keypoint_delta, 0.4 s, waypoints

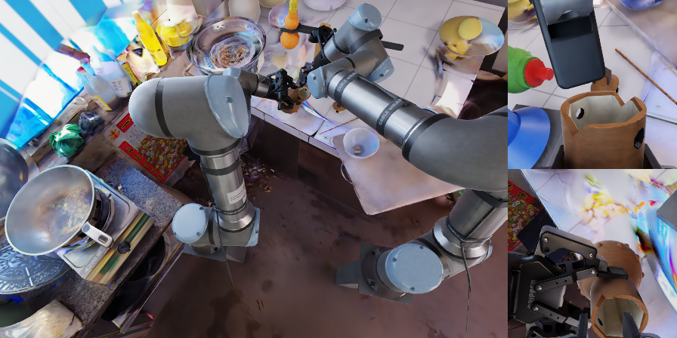R 108 747 676, -43 89 16, 87 36 34, 31. L 85 833 690, 77 60 19, -5 36 -93, 58. Camera 973, -10 91 41, 99 11 0

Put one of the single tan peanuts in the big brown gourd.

R500478499497498499505501502 L500500500502486538498514462
